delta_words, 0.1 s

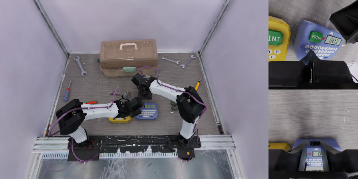R 61 906 452, 2 93 36, 100 -2 -1, 35. L 21 913 356, 30 82 48, 81 -49 32, 0. Camera 972, -1 87 50, 100 1 0

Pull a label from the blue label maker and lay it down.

R down 7 away 1 tipaway 0 close 5 L left 21 down 19 near 11 tipnear 2 tipleft 3
